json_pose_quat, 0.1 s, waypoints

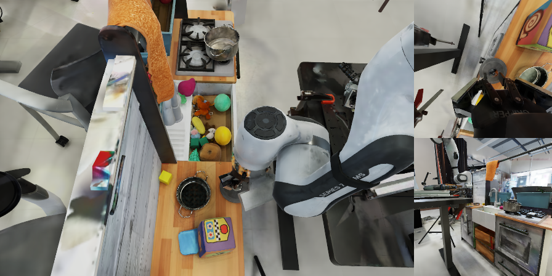R 528 123 51, -1 0 -100, 90 43 -1, 40. Camera 619 362 786, 2 -46 -89, -100 -6 1
{"arm": {"position": [0.528, 0.123, 0.051], "rotation": [0.002, -0.534, -0.845, 0.002], "gripper": 0.040}}

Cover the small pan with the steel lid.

{"arm": {"position": [0.536, 0.123, 0.031], "rotation": [0.002, -0.535, -0.845, 0.001], "gripper": 0.039}}
